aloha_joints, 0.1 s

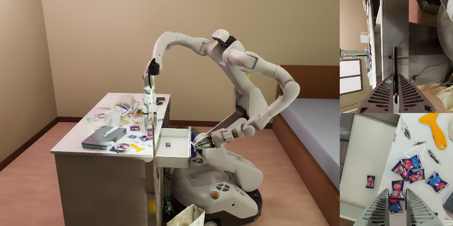R joints 60 -1 -133 -79 86 -50 31, 494 -10 147, 0 0 -100, 99 -13 0, 44. L joints 119 26 -1 -120 83 -7 19, 251 159 62, 84 -39 -37, -34 16 -93, 9. Camera 985 1683 896, -33 -88 -34, -94 35 0
[2.082, 0.447, -0.011, -2.087, 1.457, -0.116, 0.340, 0.08, 1.052, -0.016, -2.324, -1.374, 1.504, -0.868, 0.532, 0.36]

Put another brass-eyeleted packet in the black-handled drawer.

[2.082, 0.447, -0.011, -2.087, 1.457, -0.116, 0.340, 0.05, 1.046, -0.026, -2.330, -1.381, 1.506, -0.861, 0.516, 0.38]
